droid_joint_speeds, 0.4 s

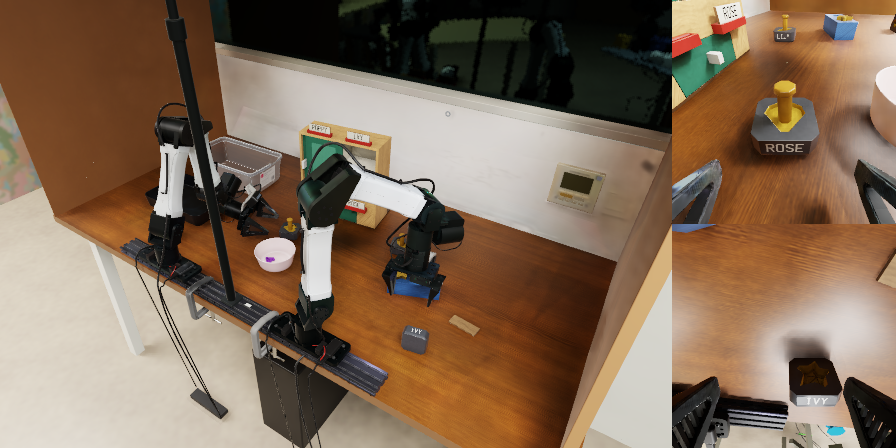R joints -36 93 64 -67 6 -45, 197 -410 100, -14 -2 -99, 18 -98 -1, 90. L joints 10 115 31 24 69 58, 309 141 33, 34 -89 -30, -93 -36 0, 92. Camera -598 -742 901, 67 47 -57, 57 -82 -1

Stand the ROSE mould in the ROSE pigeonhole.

[-0.02, 0.23, 0.10, -0.11, 0.26, 0.01, 0.02, 0.00, 0.00, 0.00, 0.00, 0.00, 0.00, 0.00]
